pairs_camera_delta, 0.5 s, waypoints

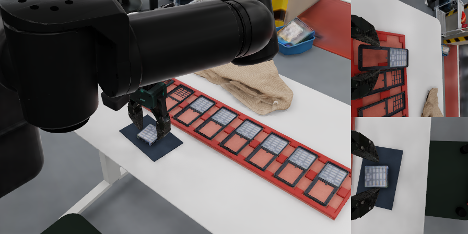R -66 43 1062, 1 75 66, -79 -40 46, 59. L -255 -196 1295, 48 19 86, 72 47 -51, 54. Camera 763, 0 -74 -67

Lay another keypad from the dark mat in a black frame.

R: position x=+0 y=-4 z=+3 rotation rx=+0.7 ry=-0.1 rz=+0.2 grip=+1 | L: position x=-13 y=+2 z=+14 rotation rx=+0.2 ry=-1.4 rz=-2.5 grip=-13
